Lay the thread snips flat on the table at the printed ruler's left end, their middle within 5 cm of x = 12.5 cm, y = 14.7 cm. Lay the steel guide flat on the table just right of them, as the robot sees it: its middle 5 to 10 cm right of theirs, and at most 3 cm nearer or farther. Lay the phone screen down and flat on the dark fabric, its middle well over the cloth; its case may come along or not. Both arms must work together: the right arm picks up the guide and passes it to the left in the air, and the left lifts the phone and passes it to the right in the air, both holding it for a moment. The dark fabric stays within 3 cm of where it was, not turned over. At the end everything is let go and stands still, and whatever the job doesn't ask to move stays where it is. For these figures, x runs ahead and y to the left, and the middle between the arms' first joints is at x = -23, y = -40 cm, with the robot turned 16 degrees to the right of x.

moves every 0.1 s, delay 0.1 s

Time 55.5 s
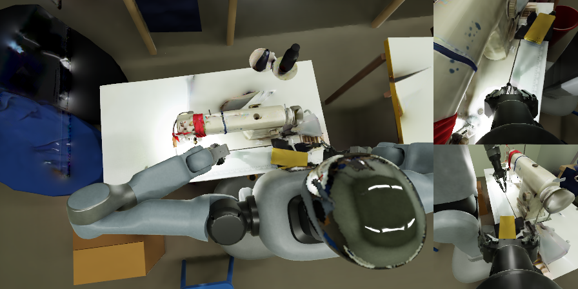C579 R591757283435575510514500599094e685625260 L503775292530592526539513409021e417660226

L476497493500496500490
L472496493500495499490
L469496493500494499490
L465497493500493500490
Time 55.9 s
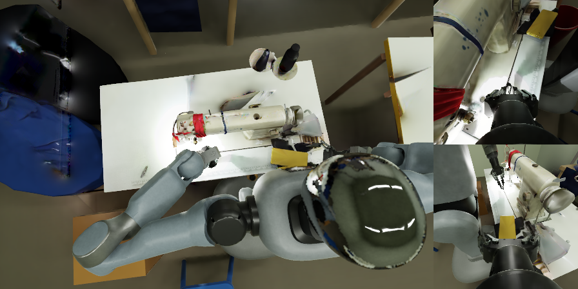C579 R591757283435575510514500599094e685625260 L494774290529592527543513411021e420669204

L465498491499493500490
L465498491499494500490
L465498491500494500490
L465498490500494500490
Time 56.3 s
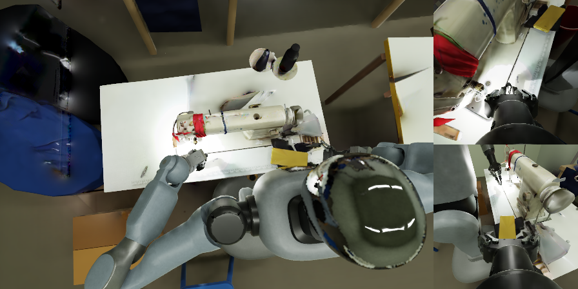C579 R591757283435575510514500599094e685625260 L479772286526592530551513415021e430672184

L465498490500494500490
L464498491500494500490
L464499491499494500490
L463501492499494500490e509495488
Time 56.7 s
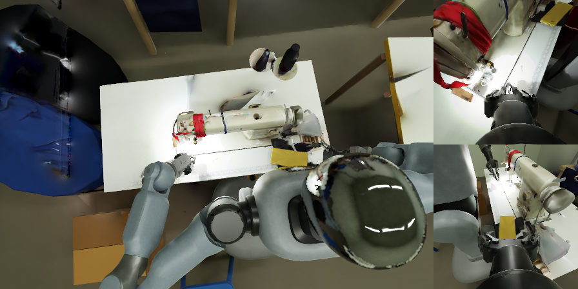C579 R591757283435575510514500599094e685625260 L465771283524592531557513419021e436672174

L463502493500494500490
L463503492499494500490
L464502493499494500490
L463502494500494500490
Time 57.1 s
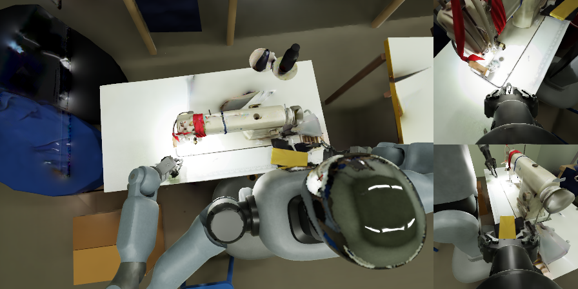C579 R591757283435575510514500599094e685625260 L451771280522592533563512423021e439671170

L463502493500494500490
L463503492499494500490
L464502493499494500490
L463502493500494500490
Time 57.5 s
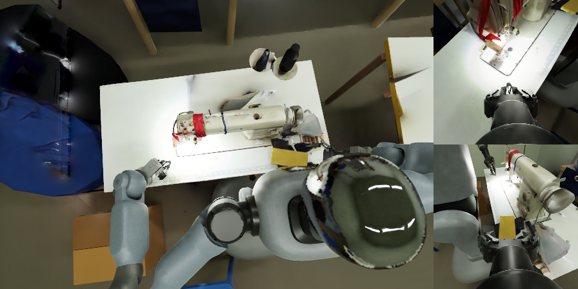C579 R591757283435575510514500599094e685625260 L437772278519592534569512428021e441671169

L463502493500494500490
L463502493500494500490
L463501494500494500490
L463501494500494500490
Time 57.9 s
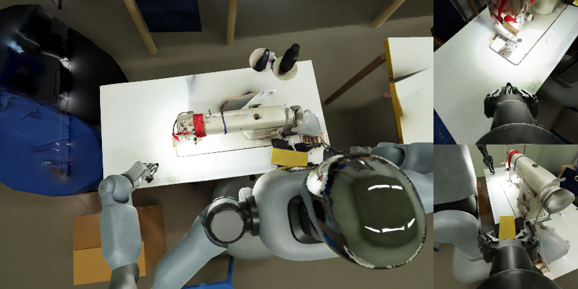C579 R591757283435575510514500599094e685625260 L423773275517592535574512434021e441672169

L464501495500494500490
L464501495500494500490
L465501495500494500490
L477501497500496500490
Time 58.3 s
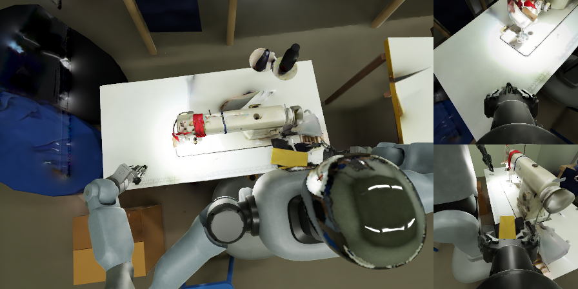C579 R591757283435575510514500599094e685625260 L409773273514592536579512440021e439672171

L482504497
L483506498500498500490
L483507497e498507504
L488508498e498507503
